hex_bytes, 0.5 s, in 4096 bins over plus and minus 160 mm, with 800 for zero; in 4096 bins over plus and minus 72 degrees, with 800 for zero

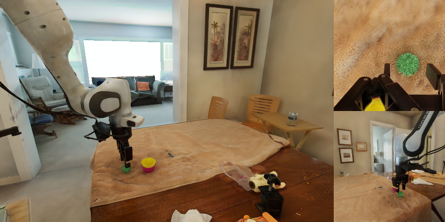R -178 385 596, 1 100 -1, -52 1 86, 58. Camera 441, 0 27 96, 100 1 0

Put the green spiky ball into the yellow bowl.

7F97FD85D80080080058F
